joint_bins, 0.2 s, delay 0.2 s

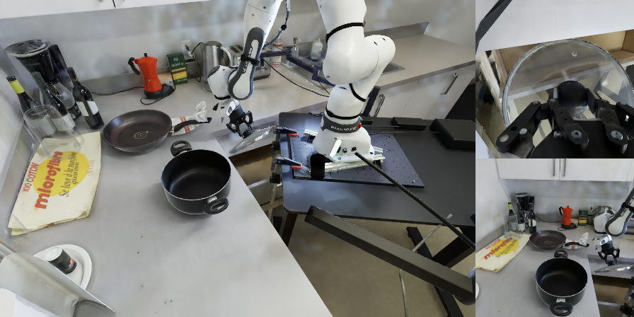R joints -49 41 19 -129 -41 139 -107, 338 -208 427, -41 -2 -91, -84 -39 39, 47. Camera 303 745 1136, 6 -73 -68, -100 -8 0

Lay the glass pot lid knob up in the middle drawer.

153 136 107 128 101 148 175 17
